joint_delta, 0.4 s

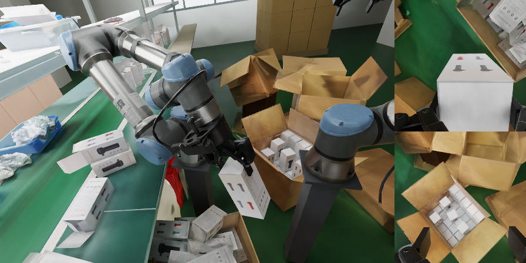R joints -72 -54 -111 -76 82 15, 376 -311 1176, 51 1 -86, 0 -100 -1, 88. L joints -204 -45 -150 -50 94 81, -217 43 913, -11 -41 -91, 24 87 -42, 70. Camera -566 5 1314, 76 29 -59, 26 -96 -13

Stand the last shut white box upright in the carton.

L571495500508470565500
